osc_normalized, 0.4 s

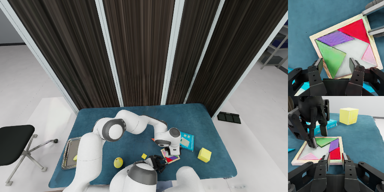R 242 -181 25, 30 -89 -35, -95 -32 0, 26. L 322 -252 26, -1 -11 -99, 4 99 -11, 55. Camera -47 -15 1090, 69 -1 -72, -2 -100 -1

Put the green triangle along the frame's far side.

[0.000, 0.000, 0.000, 0.000, 0.000, 0.000, 0.39, -0.004, 0.002, -0.001, 0.000, 0.000, 0.000, -0.28]
